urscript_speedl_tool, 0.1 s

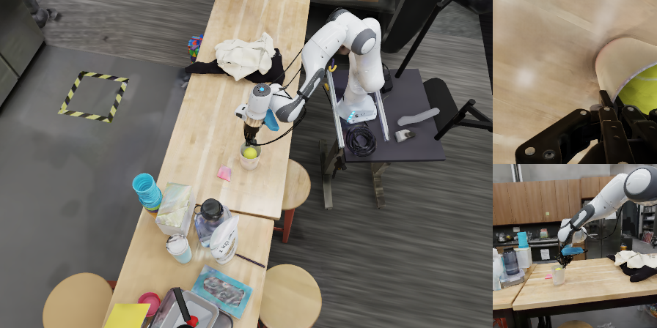R 32 1421 831, -14 98 -14, 25 -10 -96, 5. Camera 1527, 2 89 45, 100 -2 0

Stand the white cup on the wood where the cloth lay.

speedl(in_tool([-0.013, -0.003, -0.067, 0.00, 0.00, 0.00]), a=5)
rq_move(254)
